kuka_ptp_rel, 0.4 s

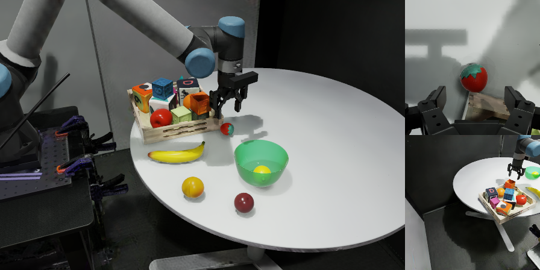R joints -195 -54 95 -131 -90 60, 660 -44 91, 0 0 -100, -97 -26 0, 69. Camera 255 -940 699, 27 77 -58, 94 -33 0

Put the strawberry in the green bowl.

PTP_REL {A1 0.02, A2 4.55, A3 0.85, A4 -5.42, A5 0.00, A6 0.02}
